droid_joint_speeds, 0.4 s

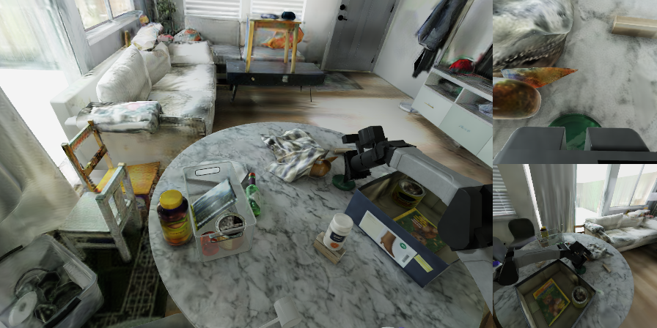R joints -26 154 145 -43 0 0, 561 -271 20, 55 -26 -79, -43 -90 0, 0. Camera 295 453 604, 59 -51 -63, -61 -79 6

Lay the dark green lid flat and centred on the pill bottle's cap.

[0.21, 0.00, 0.01, -0.27, 0.02, 0.00, 1.00]
